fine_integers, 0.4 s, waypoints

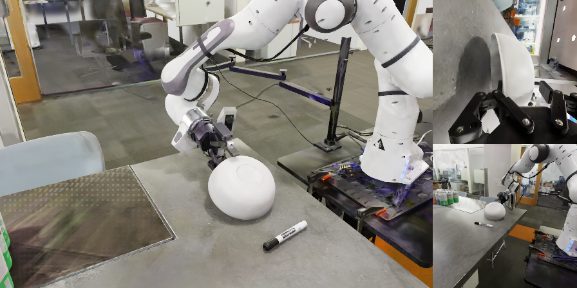R 538 -63 93, -1 98 -17, -2 17 98, 69. Camera 984 602 582, -45 -76 -47, -86 51 0
53805,-6255,9269,-308,23999,20155,6863

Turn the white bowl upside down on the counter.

53036,-5903,6503,-119,26483,17078,8783
